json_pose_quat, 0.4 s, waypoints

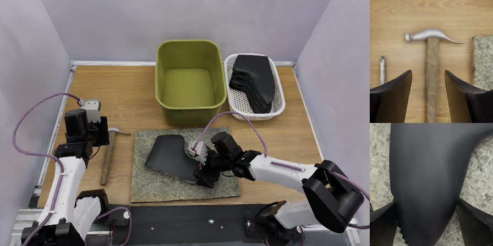R 169 -36 44, 9 70 -71, 98 -20 -7, 78. L 257 342 127, 76 6 -65, 10 -100 2, 47. Camera -169 18 940, 52 2 -85, 7 -100 2
{"right": {"position": [0.169, -0.036, 0.044], "rotation": [0.268, -0.723, -0.574, -0.274], "gripper": 0.078}, "left": {"position": [0.257, 0.342, 0.127], "rotation": [0.012, -0.907, -0.047, -0.419], "gripper": 0.047}}

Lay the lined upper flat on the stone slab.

{"right": {"position": [0.170, -0.036, 0.045], "rotation": [0.269, -0.724, -0.572, -0.276], "gripper": 0.086}, "left": {"rotation": [0.013, -0.907, -0.046, -0.419], "gripper": 0.048}}
